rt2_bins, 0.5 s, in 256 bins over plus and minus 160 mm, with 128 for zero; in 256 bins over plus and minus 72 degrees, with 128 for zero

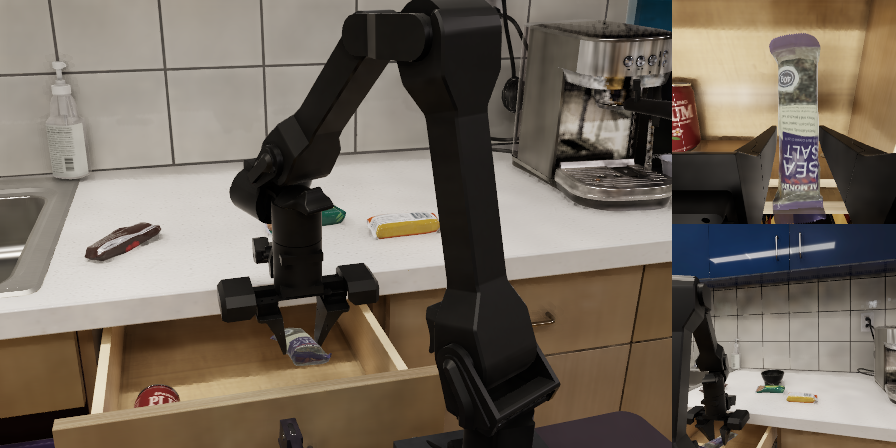R 282 120 146, 7 -1 -100, 2 -100 1, 34. Camera -437 253 572, 91 -23 -35, -24 -97 0

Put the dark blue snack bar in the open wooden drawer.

0 136 127 83 127 101 129 174
